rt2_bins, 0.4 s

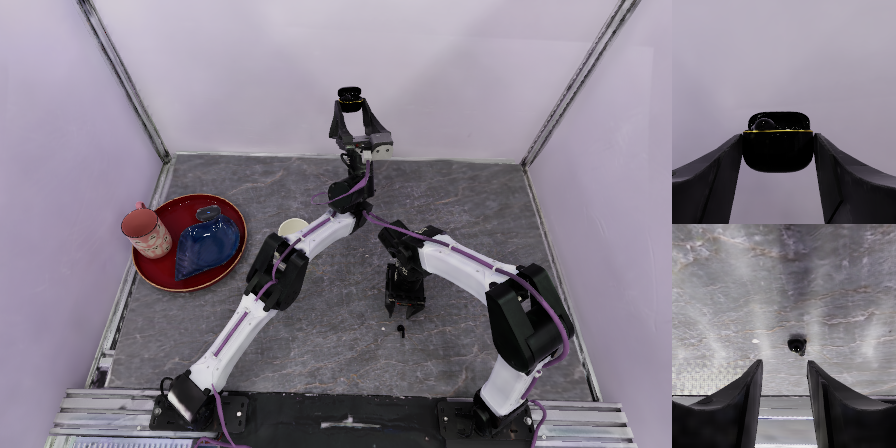R 226 -130 50, -4 4 -100, -8 -100 -3, 34. L 568 -3 370, 63 9 77, 28 -95 -11, 54. Camera -101 24 939, 54 0 -84, 2 -100 1

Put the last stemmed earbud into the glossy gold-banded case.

0 128 129 128 127 129 129 148 128 128 128 128 128 128 161
